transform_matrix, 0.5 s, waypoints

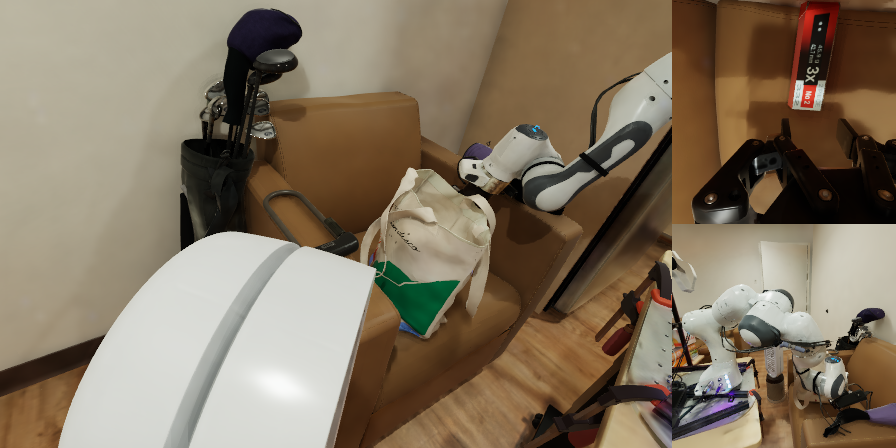R 592 -214 -94, 32 2 -95, -94 14 -32, 49. Camera 271 668 486, 54 -60 -59, -69 -71 9
matrix: -0.130 -0.937 0.324 0.592 -0.990 0.143 0.016 -0.214 -0.061 -0.319 -0.946 -0.094; gripper: 0.049

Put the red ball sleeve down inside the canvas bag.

matrix: -0.218 -0.908 0.358 0.612 -0.975 0.221 -0.032 -0.216 -0.050 -0.356 -0.933 -0.172; gripper: 0.048
